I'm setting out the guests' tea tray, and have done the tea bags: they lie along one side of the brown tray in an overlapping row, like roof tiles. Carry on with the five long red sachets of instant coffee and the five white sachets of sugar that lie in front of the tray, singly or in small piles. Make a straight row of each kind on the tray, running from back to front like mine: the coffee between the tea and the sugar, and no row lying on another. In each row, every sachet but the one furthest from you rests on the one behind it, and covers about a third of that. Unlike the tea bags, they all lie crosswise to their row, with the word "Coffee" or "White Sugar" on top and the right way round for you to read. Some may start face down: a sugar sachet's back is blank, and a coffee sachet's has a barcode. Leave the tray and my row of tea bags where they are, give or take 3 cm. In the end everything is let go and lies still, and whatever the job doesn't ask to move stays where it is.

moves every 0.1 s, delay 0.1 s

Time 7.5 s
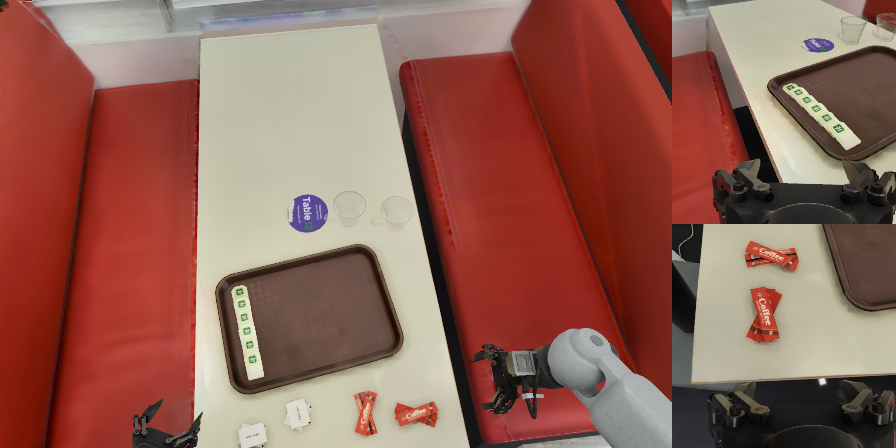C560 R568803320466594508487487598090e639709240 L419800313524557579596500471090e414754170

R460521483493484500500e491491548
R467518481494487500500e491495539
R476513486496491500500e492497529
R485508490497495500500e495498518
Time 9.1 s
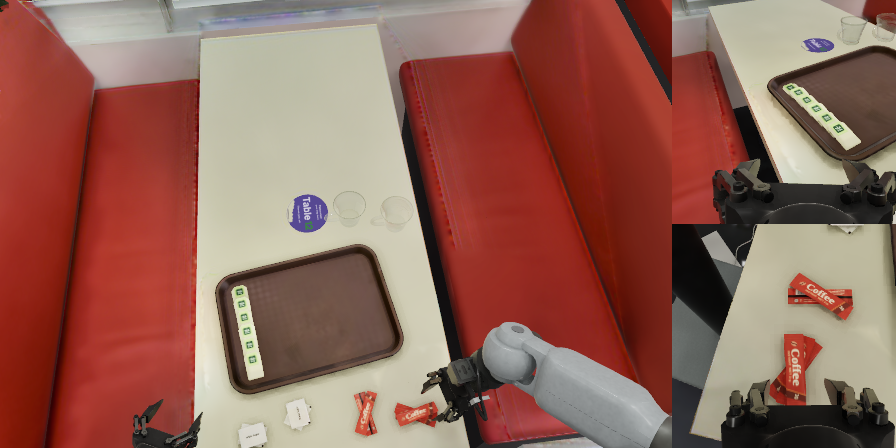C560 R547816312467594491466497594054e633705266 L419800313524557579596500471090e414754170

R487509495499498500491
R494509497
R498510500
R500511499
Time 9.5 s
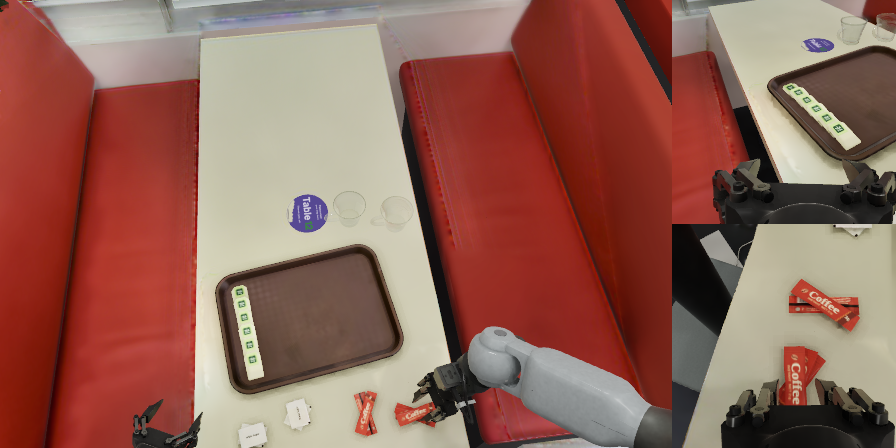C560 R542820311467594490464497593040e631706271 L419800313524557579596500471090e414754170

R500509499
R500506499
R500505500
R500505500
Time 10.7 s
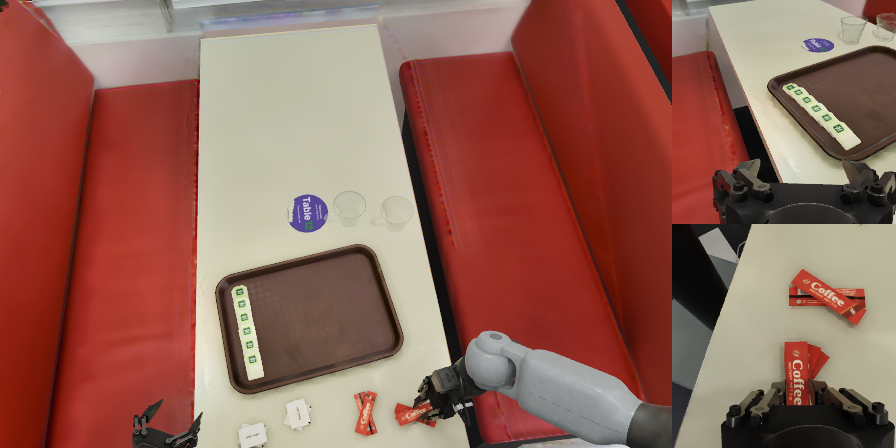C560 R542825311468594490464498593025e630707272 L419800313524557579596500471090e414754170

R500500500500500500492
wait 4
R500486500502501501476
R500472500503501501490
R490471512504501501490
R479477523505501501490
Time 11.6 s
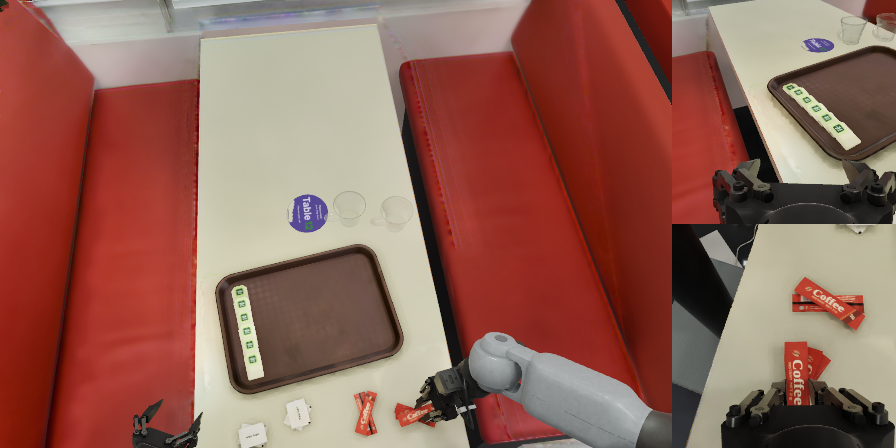C560 R542820310467594492465496594025e632706270 L419800313524557579596500471090e414754170

R474480525505500501490
R483488515503499501490
R482493517503500501490
R477495523503501501490
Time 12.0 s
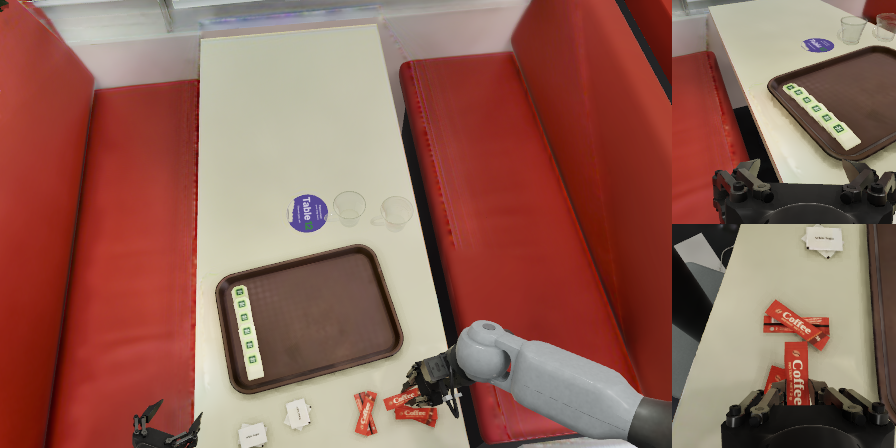C560 R534814318466594497467491594025e629705275 L419800313524557579596500471090e414754170

R471495525503500501490
R480497517
R480498517502500501490
R476498523503501501490
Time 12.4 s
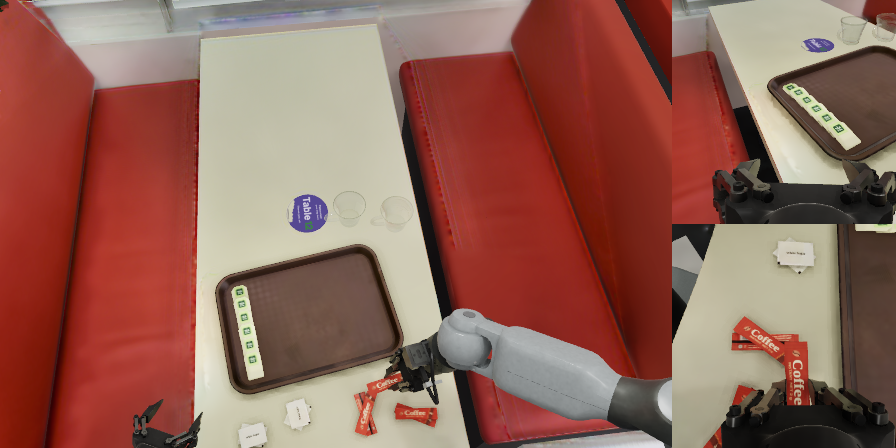C560 R525812326464593500468487594025e624705283 L419800313524557579596500471090e414754170

R471498525504500501490
R480498516
R480500516502500500490e483497519
R476500523502501500490e479497523
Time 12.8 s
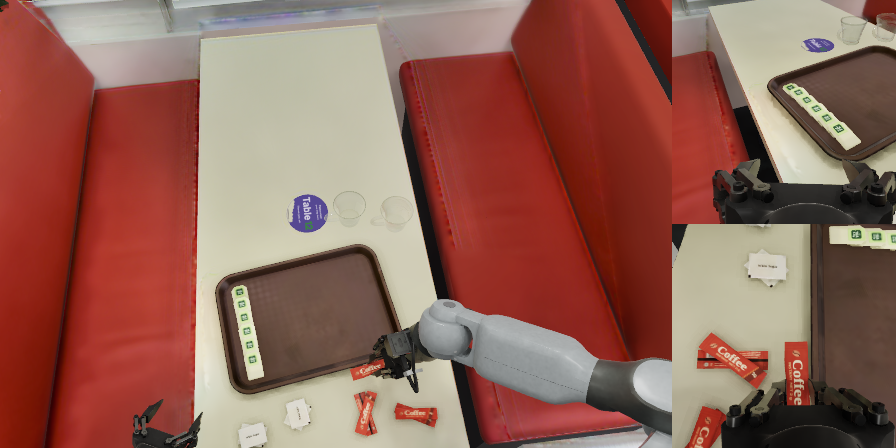C560 R516812333463593504469483594025e618705291 L419800313524557579596500471090e414754170

R471500526503500500490
R480499518
R479501516502500501490
R475502522503501501490
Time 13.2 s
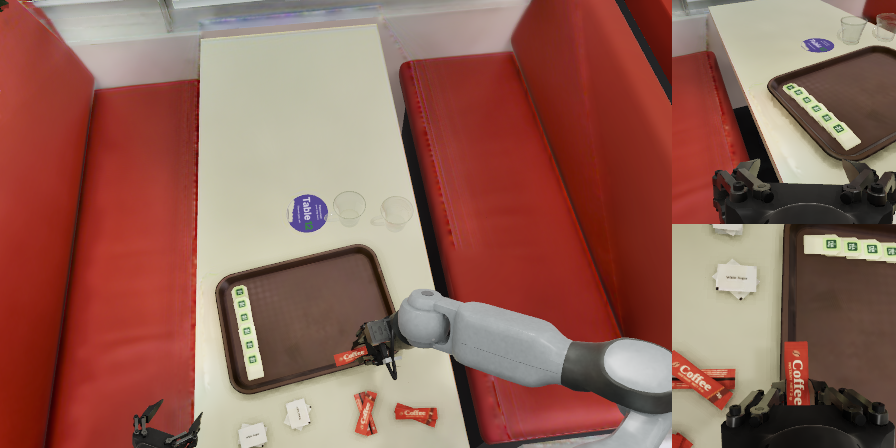C560 R507813341463593508470480593024e610705298 L419800313524557579596500471090e414754170

R470502524503500501490
R479501515e481496515
R479502517502500501490e480495515
R477504523504501500490
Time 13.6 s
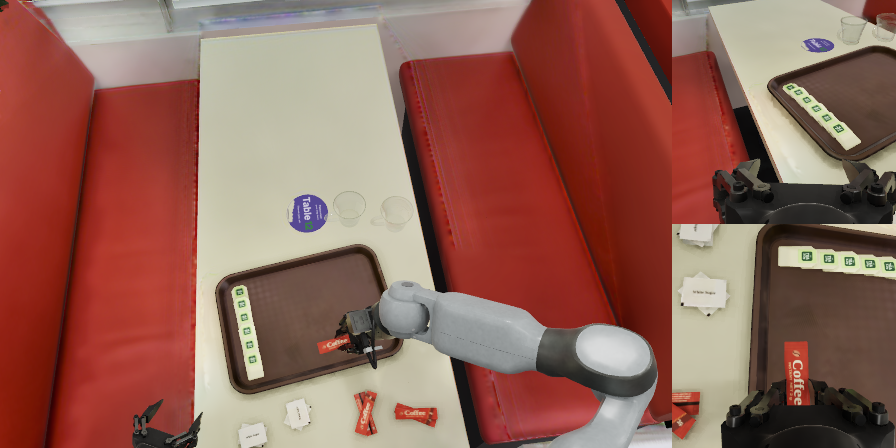C560 R498814349462592511471477593024e602707304 L419800313524557579596500471090e414754170

R472504525504501501490
R479504514
R481508514502500501490
R480511517e478504512
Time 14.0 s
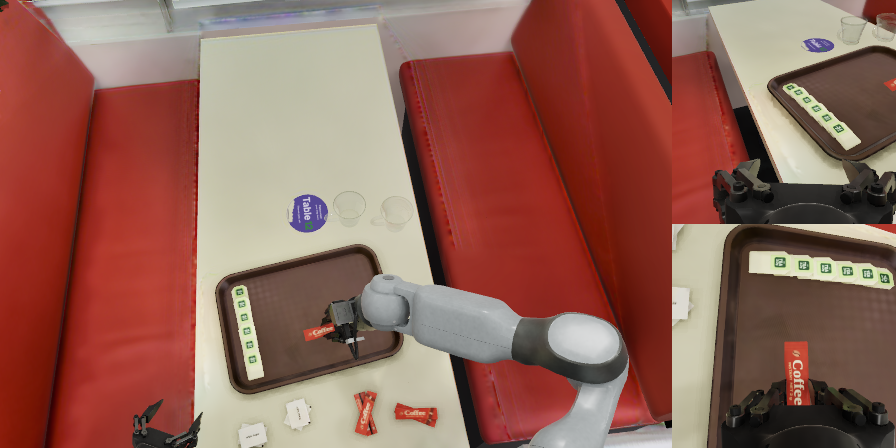C560 R490816357461591515473473592024e594708309 L419800313524557579596500471090e414754170

R480512515502500501490e478504512
R485510513
R489508507
R494509504501500500490
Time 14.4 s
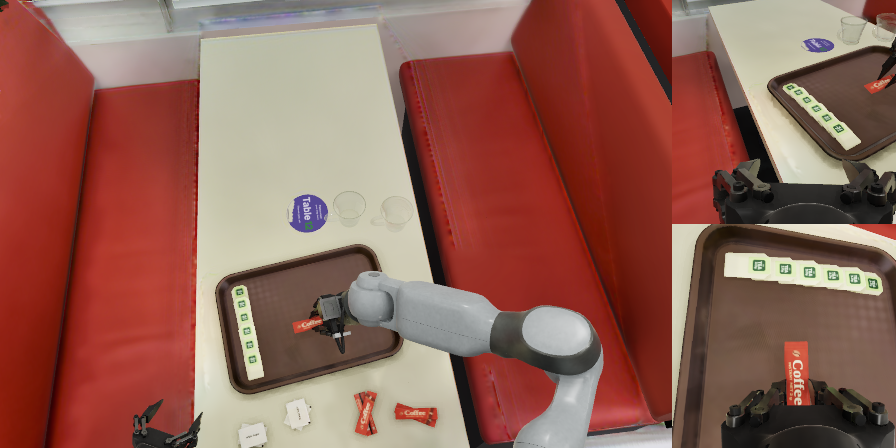C560 R483820363460590518474470592024e587710313 L419800313524557579596500471090e414754170

R497510501
R499510499
R499507500501500500490
R500506501
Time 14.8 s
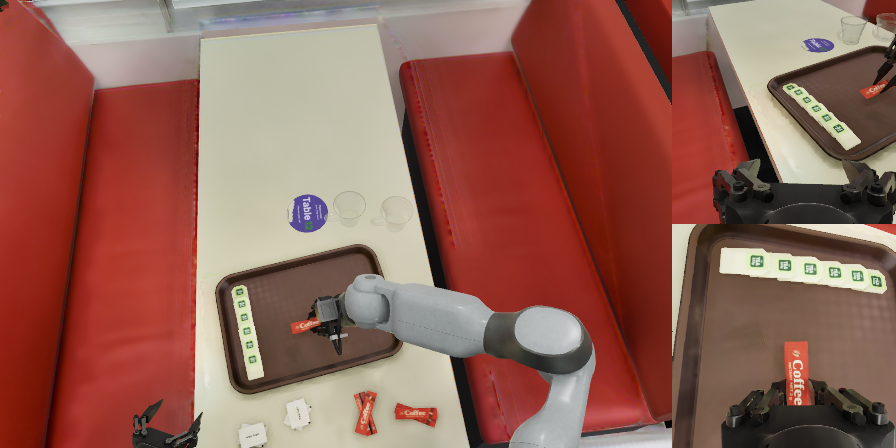C560 R482824363460590519474469591024e586712314 L419800313524557579596500471090e414754170

R500506499
R499506499e497497501
R499505501501500501490e496496502
R500503502
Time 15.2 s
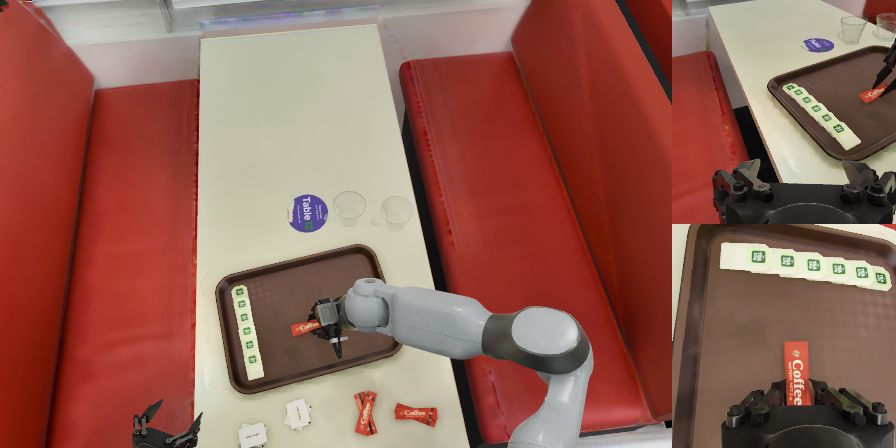C560 R482826363460589519474469591024e585713314 L419800313524557579596500471090e414754170

hold
hold
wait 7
R500500500500500500514
R500500500500500500512
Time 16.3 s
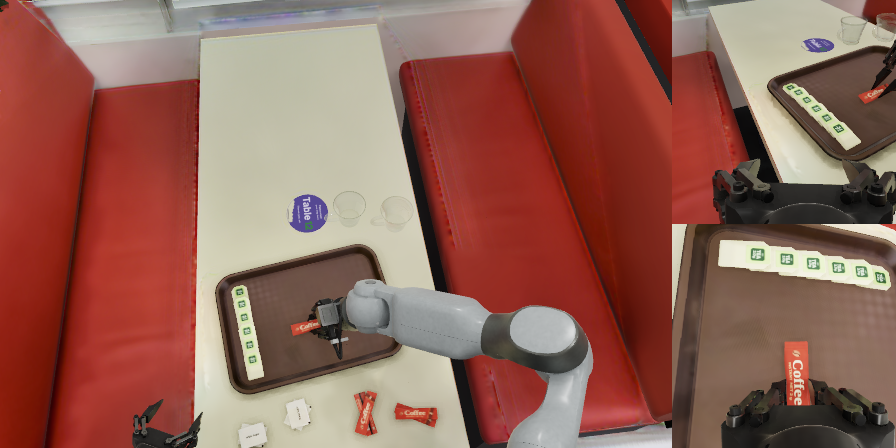C560 R482827363459589520474468591025e585712314 L419800313524557579596500471090e414754170

R500500500500500500510
hold
hold
hold
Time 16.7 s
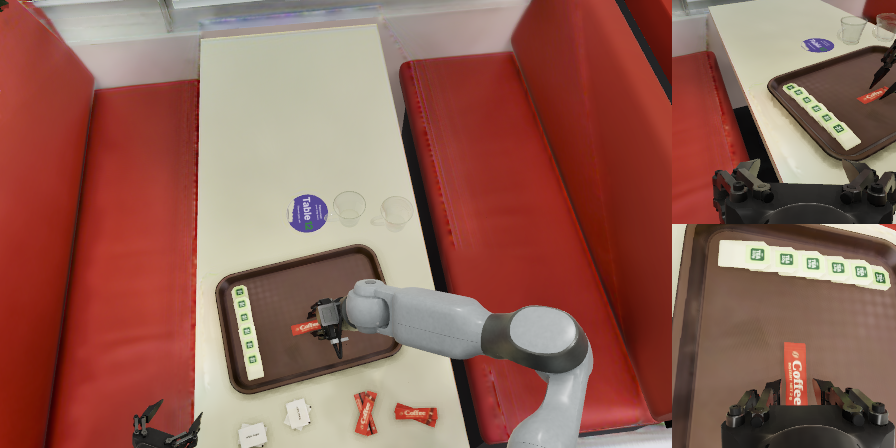C560 R482827363459589520474468591035e584711314 L419800313524557579596500471090e414754170

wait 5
R500487499499495497500
R500474499499490494500
R506467496500486493500
R514471487500484493500
R520480479499484493500
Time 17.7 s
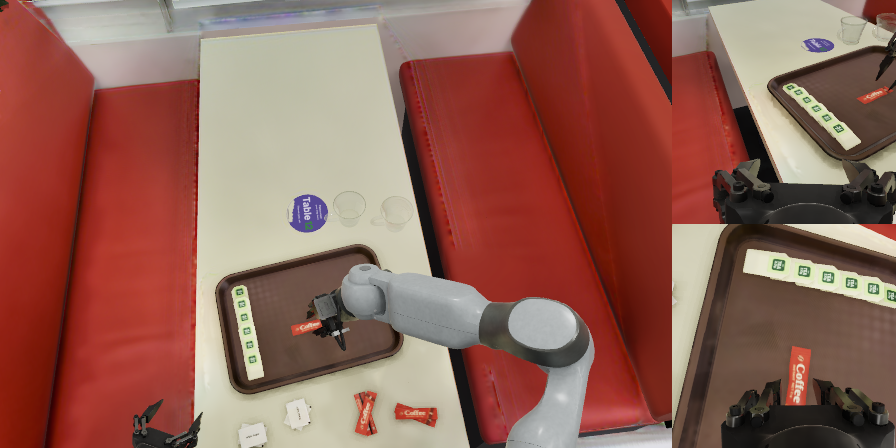C560 R484818360464593512457473586035e582703314 L419800313524557579596500471090e414754170

R523486475498485493500
R517493484499491496500
R516494483499491496500
R521495475498487495500
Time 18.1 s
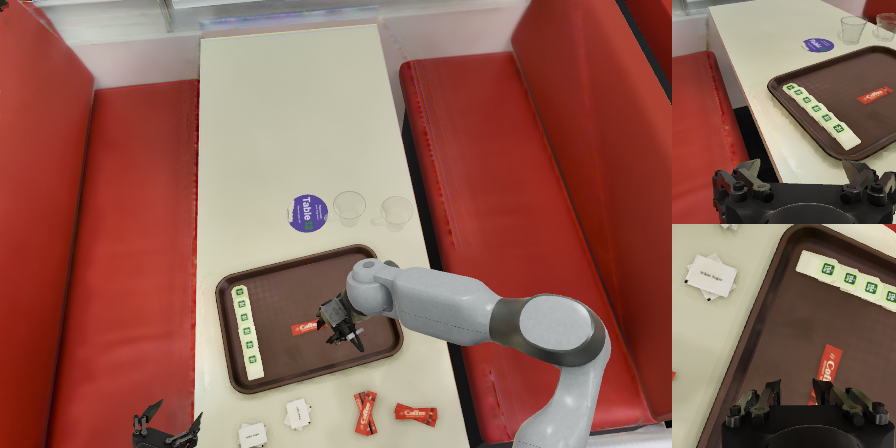C560 R492813352470595503440479577035e584695313 L419800313524557579596500471090e414754170

R515496482498490497500
R517497483498490497500
R521497476497486496500
R516497482498491497500
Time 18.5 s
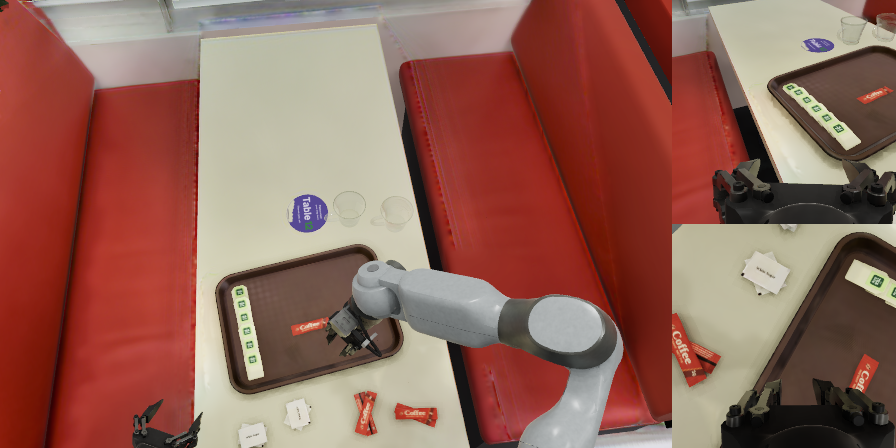C560 R500812343476597495426485565035e586691311 L419800313524557579596500471090e414754170

R516499482498491497500
R521500474496486497500
R516500481497490498500e508500496
R515500484498492498500
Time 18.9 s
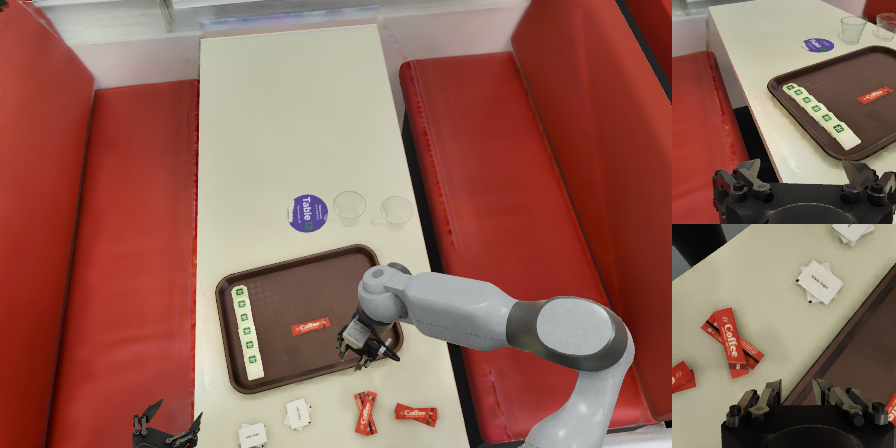C560 R508811334481597487416491553035e588689310 L419800313524557579596500471090e414754170

R514501480497490499500
R515502481496490499500
R510501489498494499500
R508502492499496499500
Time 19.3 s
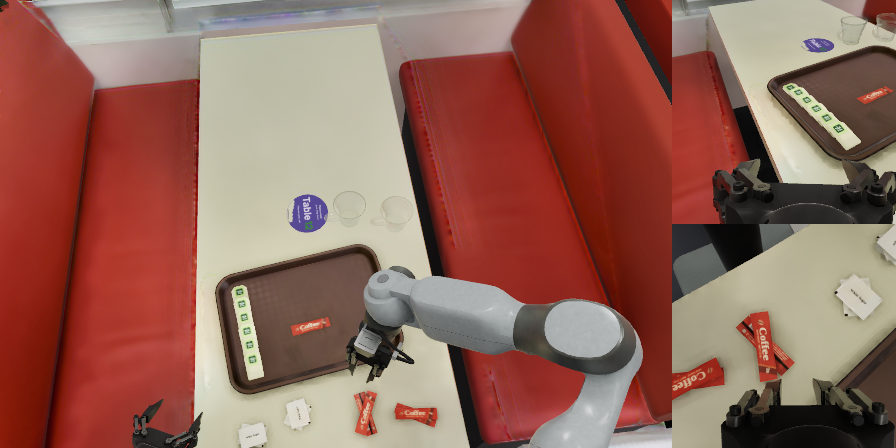C560 R513812328485597481409494542035e591689308 L419800313524557579596500471090e414754170

R508504491498495499500
R508505491498495499500
R506505493498496500500
R505504493498497500500
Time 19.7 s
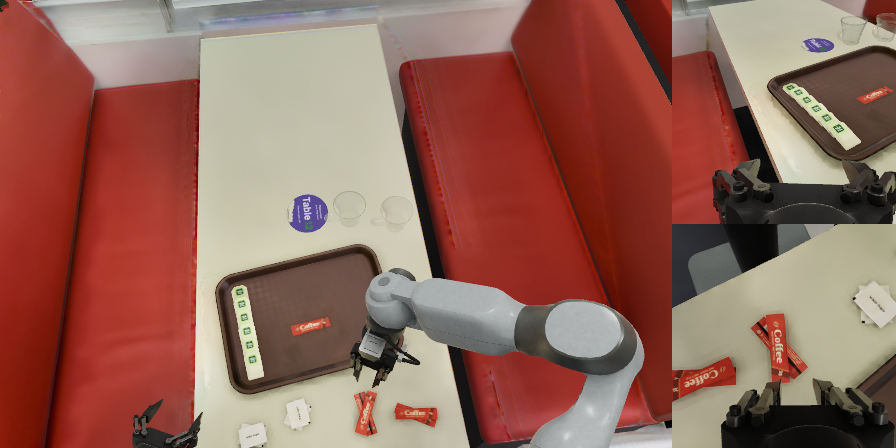C560 R516813325487597478407496535035e591689308 L419800313524557579596500471090e414754170

R505504495499498499500
R504503496499498499500
R503503494499497500500
R503503495499497500500
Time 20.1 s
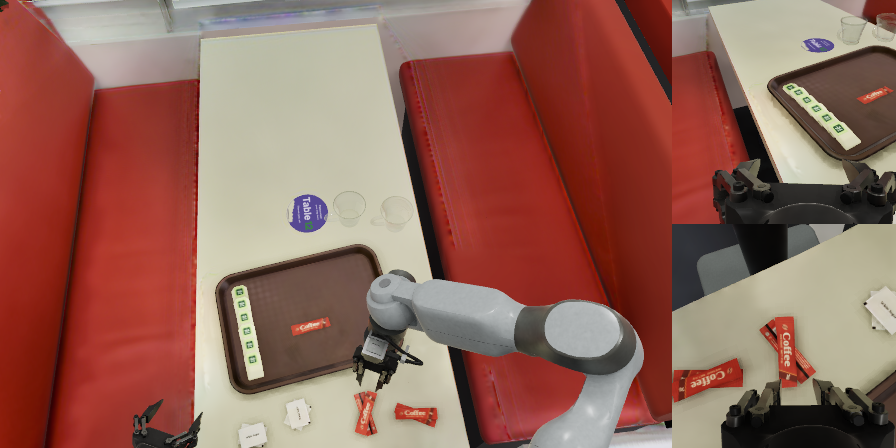C560 R518814323489597476405497532035e591689308 L419800313524557579596500471090e414754170

R503503494
R503502496
R501502497
R500501499
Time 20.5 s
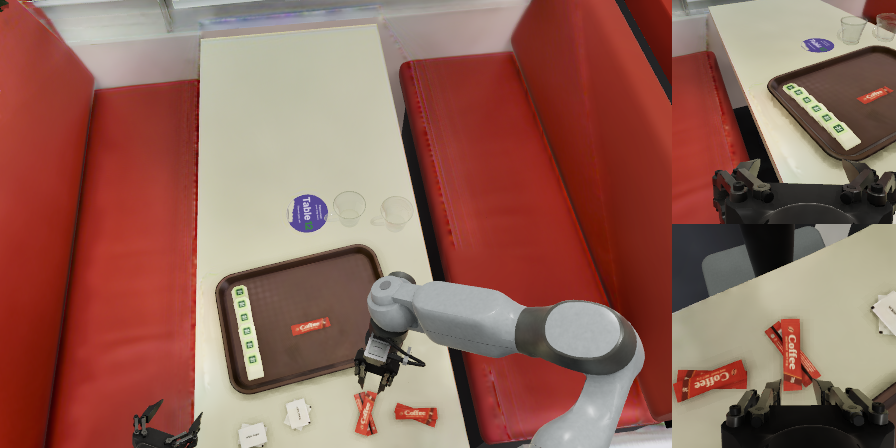C560 R519814322489596475405497530035e591690308 L419800313524557579596500471090e414754170

hold
R497508487499499500500
R494513478
R494514474
R495511479
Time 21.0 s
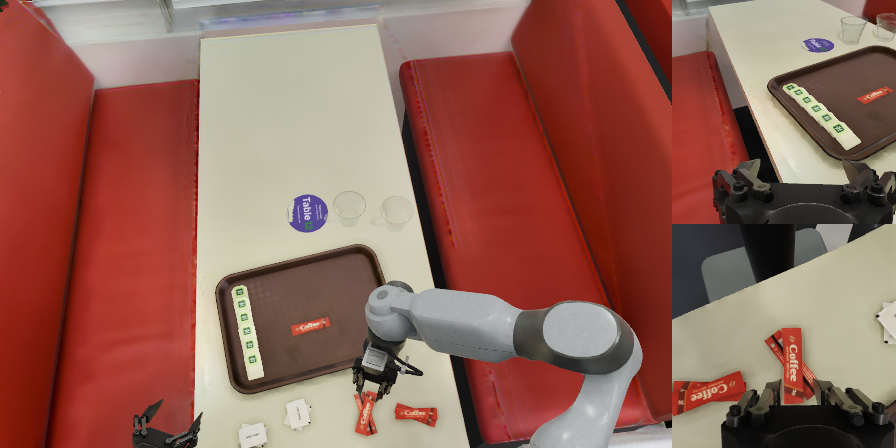C560 R517817317489596475405497530035e591691309 L419800313524557579596500471090e414754170

R497507485
R498509492
R499511497
R500511498
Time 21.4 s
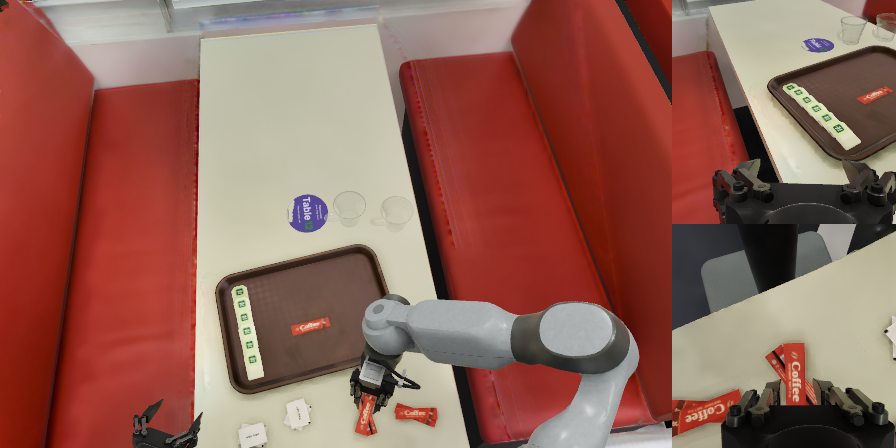C560 R516821313489596475404497529035e591693309 L419800313524557579596500471090e414754170

R500509500
R500507500
R500506500
R500506500
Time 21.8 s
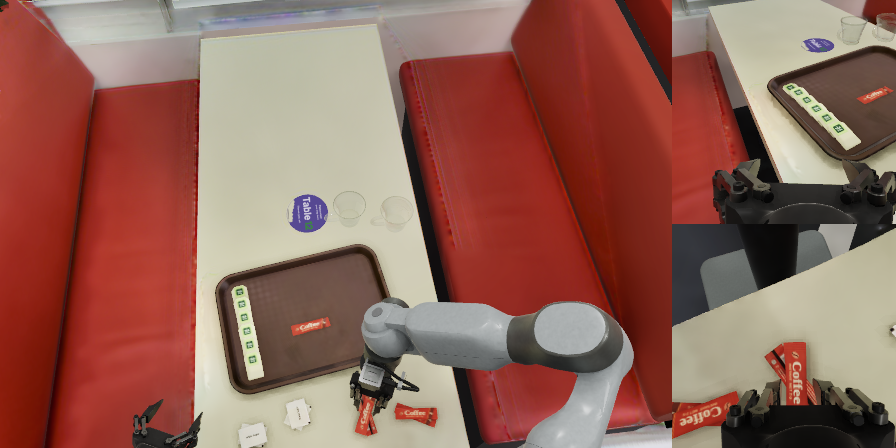C560 R516824313490596475404497529035e590695310 L419800313524557579596500471090e414754170

R500506500
R500506500
R500504500
R500502500500500500480
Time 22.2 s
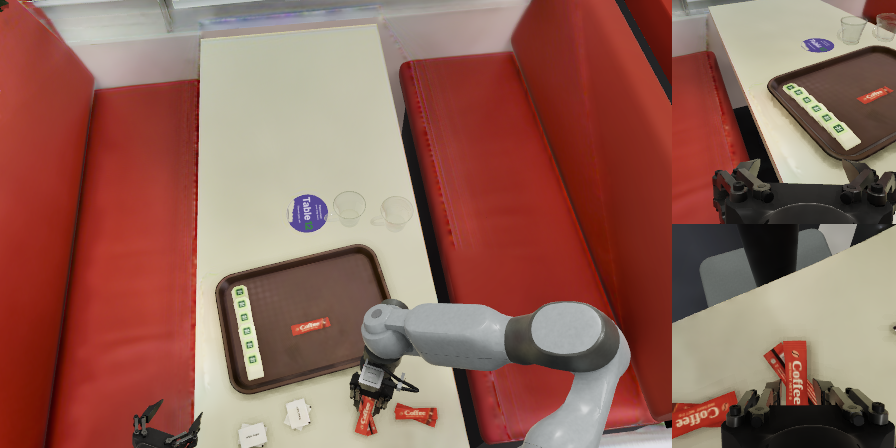C560 R516826313490596475404497529035e589696311 L419800313524557579596500471090e414754170

R500501500500499500480
R500501500500500500487
R500501500500500500492
R500501500500500500492
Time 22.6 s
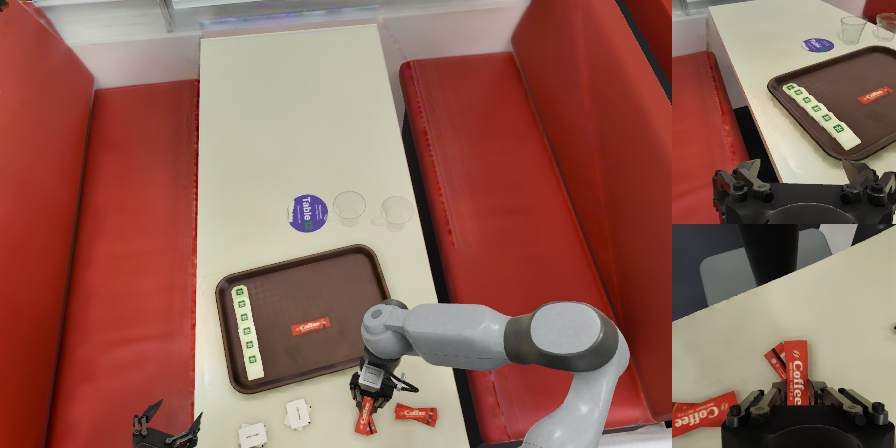C560 R516826313490596475404497529024e590695310 L419800313524557579596500471090e414754170

R500501499500500500492
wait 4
R500486500503506500490
R500473500505512500490
R491466515507515502490
R482467530508517503490
R479477534507515503490
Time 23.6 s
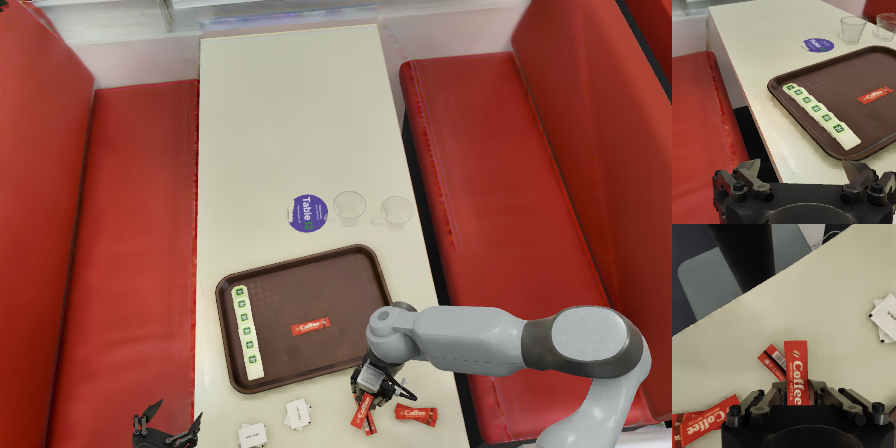C560 R514818316485598484412494546024e594691307 L419800313524557579596500471090e414754170

R479486532506513503490
R482492528504511502490
R481494527504511503490
R479496530505513503490
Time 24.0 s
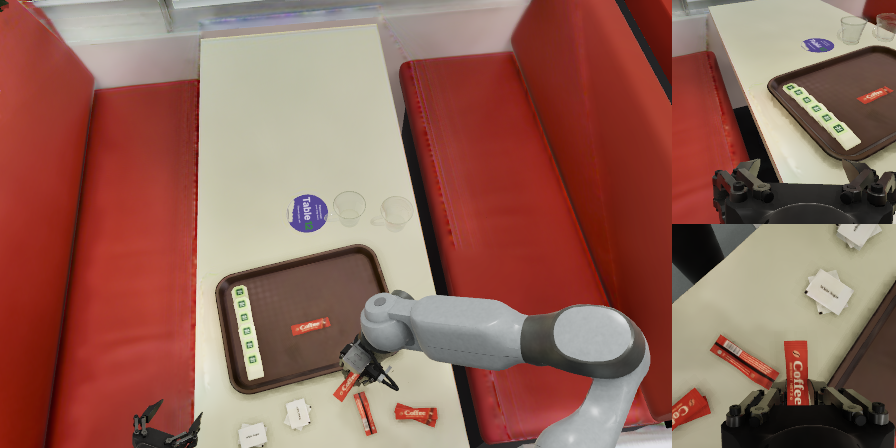C560 R506813328480598495423487562024e593690308 L419800313524557579596500471090e414754170

R481497526504511503490
R481498526503511504490
R480499529503513504490
R481499527503511504490
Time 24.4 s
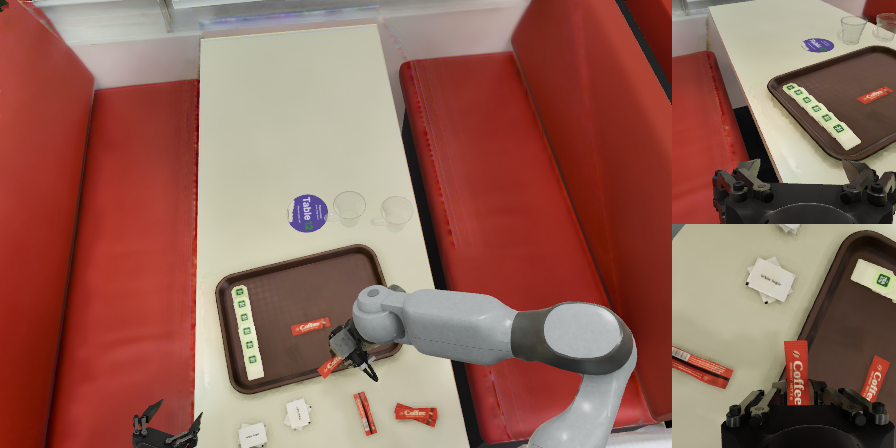C560 R498813340475597505436480574024e591693310 L419800313524557579596500471090e414754170

R480501526503510505490
R480504529503512505490
R481504526503511505490
R483508521502510505490
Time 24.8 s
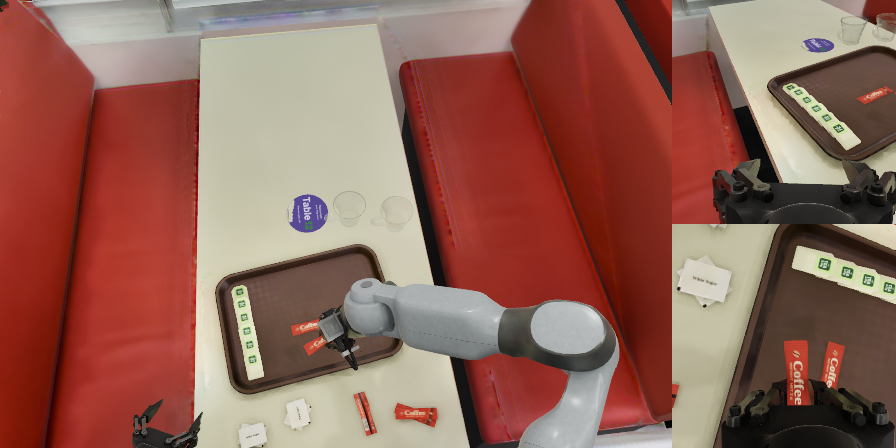C560 R490815351471595514451472583024e588699312 L419800313524557579596500471090e414754170

R486512518502510505490
R488513514501509504490
R489510510500507504490
R492504507501504503490e493500503
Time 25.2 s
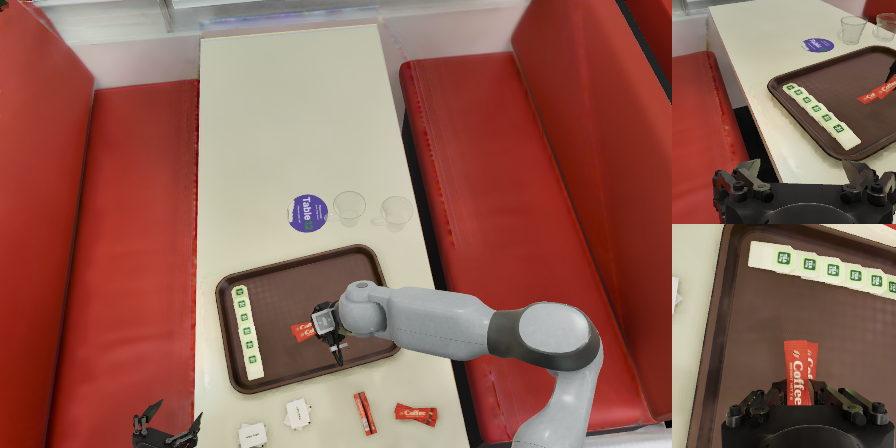C560 R485819358468592521465468588024e586705313 L419800313524557579596500471090e414754170

R496506502501503502490e495497502
R499507501
R499507499500502501490
R499506499
